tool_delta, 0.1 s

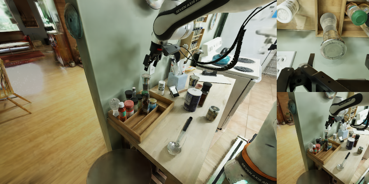R 76 277 670, -19 97 16, -66 0 -75, 88. Camera 535, 0 57 83, 100 0 0

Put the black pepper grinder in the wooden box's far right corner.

R498499502501500500500
